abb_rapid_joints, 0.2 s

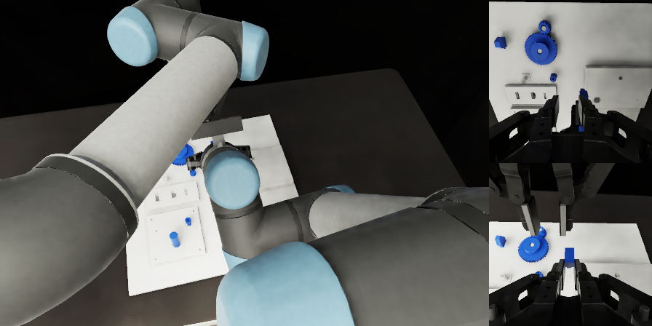R joints -168 -60 118 -192 -93 3, 628 8 100, 70 10 -71, 14 -99 0, 11. L joints -206 -50 64 -91 -98 -33, 671 38 141, -25 -4 -97, 14 -99 0, 25. Camera 144 -13 756, 57 -4 -82, -9 -100 -1
T_ROB_R: MoveAbsJ [-167.9,-60.5,117.5,-191.8,-92.8,2.7], vmax, fine, tool0;
T_ROB_R: g_MoveTo 11.4;
T_ROB_L: MoveAbsJ [-205.6,-50.4,63.8,-90.9,-98.3,-32.5], vmax, fine, tool0;
T_ROB_L: g_MoveTo 24.9;

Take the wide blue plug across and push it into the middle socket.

T_ROB_R: MoveAbsJ [-167.0,-60.7,117.8,-192.0,-93.4,3.4], vmax, fine, tool0;
T_ROB_R: g_MoveTo 0.0;
T_ROB_L: MoveAbsJ [-206.6,-49.3,62.0,-90.1,-98.6,-33.6], vmax, fine, tool0;
